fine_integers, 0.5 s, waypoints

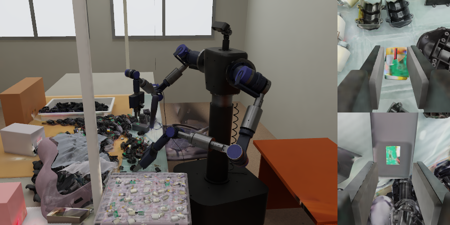R 451 -344 114, 1 0 -100, 74 67 1, 29. L 623 266 31, 59 -27 -77, -42 -91 0, 20. Camera 940 1675 892, -32 -88 -34, -94 34 0
45089,-34401,11355,12663,28710,103,2907,62330,26609,3106,27560,-6051,10059,1999

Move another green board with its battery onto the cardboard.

45008,-34425,11122,12692,28782,114,2915,59758,21097,11075,27267,-6602,9935,1742
